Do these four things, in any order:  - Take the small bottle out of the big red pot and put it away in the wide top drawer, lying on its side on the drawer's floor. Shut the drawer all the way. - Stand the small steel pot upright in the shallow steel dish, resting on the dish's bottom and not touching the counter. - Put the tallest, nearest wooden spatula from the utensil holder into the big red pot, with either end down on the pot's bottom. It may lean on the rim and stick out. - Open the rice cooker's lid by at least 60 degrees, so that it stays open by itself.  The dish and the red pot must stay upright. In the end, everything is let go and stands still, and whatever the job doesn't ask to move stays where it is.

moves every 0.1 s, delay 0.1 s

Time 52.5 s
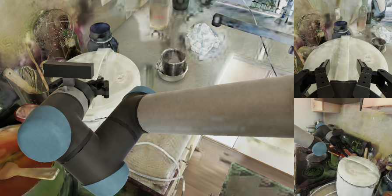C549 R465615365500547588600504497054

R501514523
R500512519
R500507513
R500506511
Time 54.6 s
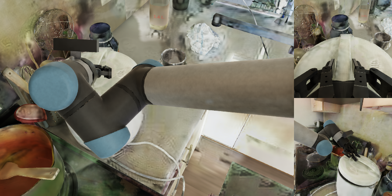C549 R465617377500560580600504497034

R502475514485501503490
R502476515486501503490
R503477516486501503490
R503478517486500503490
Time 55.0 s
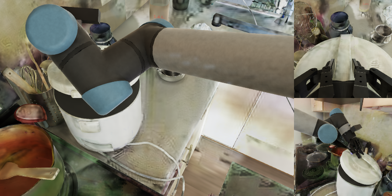C549 R466609382499576565600506496034

R503478517485500503490
R503479518486500503490
R503481519486500502490
R502482519486500502490
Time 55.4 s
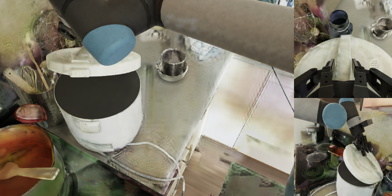C549 R467603388497587550600507494034

R502485516488500502490
R502488513491500502490
R501492507496500501490
R500494504
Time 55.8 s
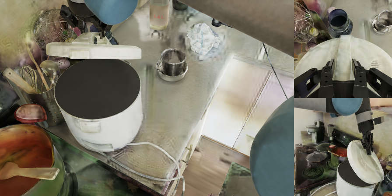C549 R467599393495593537599508493034

R500496501501500500528
R500496501501500500528
R500496501501500501528
R500497500501500501520
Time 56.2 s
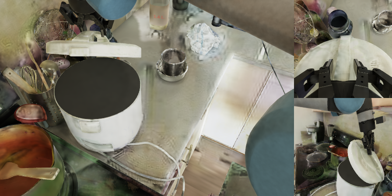C549 R467598394495593536599508493049

R500496498504500501507
R500494496507499501500
R501488490512498502500
R502483486516496503500
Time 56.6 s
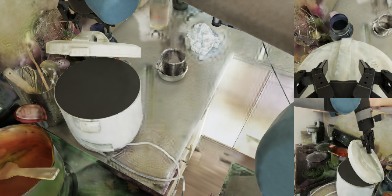C549 R467596393494591542599510494062

R503475475522495505500
R504471467525493506500
R506468455526493506482
R507468451525492504482
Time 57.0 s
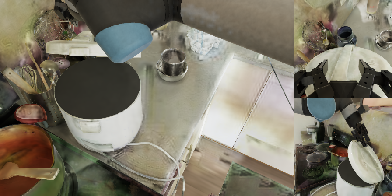C549 R468586384484575564598517504062

R507477446523493503463
R507485444522493502478
R506506447520494502463
R505520453519494501479
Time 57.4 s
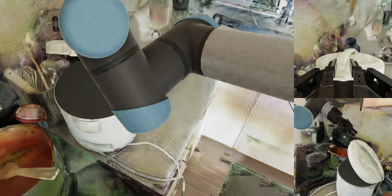C549 R471578366474552582597519518025

R503538468516495500478
R502544479515496499493
R501548502511498499494
R500547516508499499500
